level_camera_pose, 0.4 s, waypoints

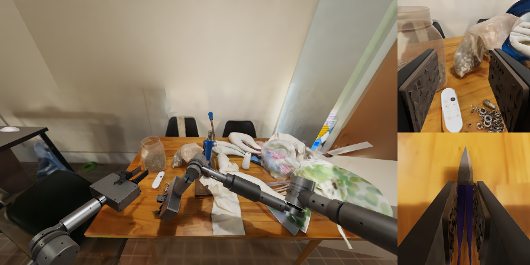R -165 600 329, -50 87 3, 7 0 100, 11. L -251 434 404, 41 17 90, 91 0 -41, 36. Base. Camera 632, 0 50 87, 100 -1 0
R459650332450587503507500600011 L437609351541517590591500459036 B500500500

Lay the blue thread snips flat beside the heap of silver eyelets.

R459651332450587503507500600000 L437609351541516590591499458034 B500500499
